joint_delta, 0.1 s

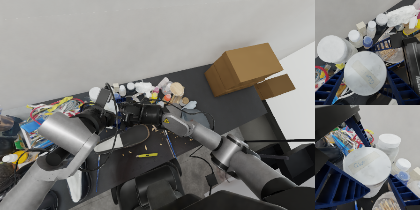R joints -28 -19 35 -84 113 -33 42, 431 105 77, 40 81 -42, 89 -45 -1, 91. L joints -37 47 -34 -111 -133 -77 -107, 437 122 112, 39 -27 -88, -56 -83 0, 93. Camera 269 73 735, 19 -27 -94, -32 -93 20

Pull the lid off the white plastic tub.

R500500500500500500500486 L481522483491516508486487
